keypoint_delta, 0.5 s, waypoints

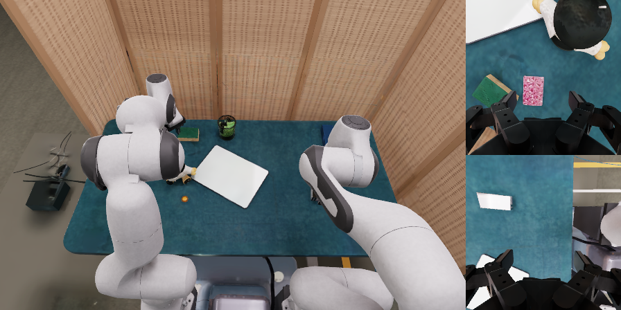R 314 843 444, -1 100 -7, -6 -7 -100, 85. L -254 983 780, -2 100 0, -75 -1 -66, 74. Camera 1136, 2 82 57, 100 -3 0

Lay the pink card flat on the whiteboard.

L494622541503500507505498490
